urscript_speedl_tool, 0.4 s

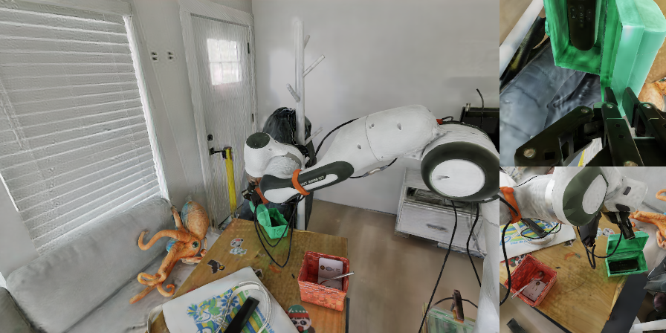R 6 479 843, -2 86 50, -94 16 -30, 14. Camera 635, -2 37 93, 100 6 0

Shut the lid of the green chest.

speedl(in_tool([0.001, -0.063, 0.003, -0.59, 0.00, 0.32]), a=5)
rq_move(255)
